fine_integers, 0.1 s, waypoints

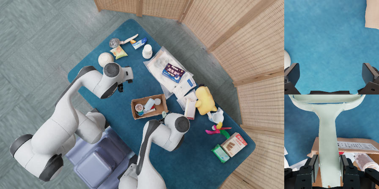R 392 -44 279, -5 7 -100, -90 43 7, 30. L 329 318 291, 0 1 -100, -48 -88 0, 85. Camera 317 99 1418, 5 6 -100, 76 -65 0
39209,-4370,27926,16763,-26479,-1310,2977,32911,31776,29081,-30376,7830,86,8481

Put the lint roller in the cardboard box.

39844,3848,28727,19186,-26584,-2700,6,32880,31788,29039,-30415,7789,88,8455
